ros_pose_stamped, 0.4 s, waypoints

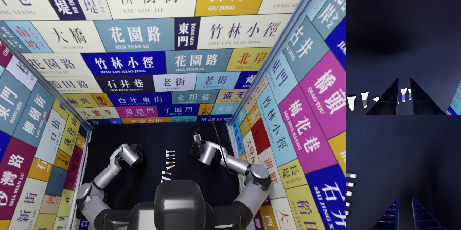R 448 -176 104, 44 13 -89, 19 -98 -5, 22. L 416 193 112, 27 -9 -96, 96 0 27, 21. Camera 45 -12 1314, 49 -1 -87, -3 -100 -1
right_pose: {position: {x: 0.4483, y: -0.1756, z: 0.1042}, orientation: {x: -0.968, y: -0.086, z: -0.232, w: 0.049}}
right_gripper: {position: 0.0221}
left_pose: {position: {x: 0.4162, y: 0.1926, z: 0.1116}, orientation: {x: 0.703, y: 0.696, z: 0.067, w: 0.128}}
left_gripper: {position: 0.0205}

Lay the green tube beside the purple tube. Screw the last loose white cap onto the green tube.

finished: true
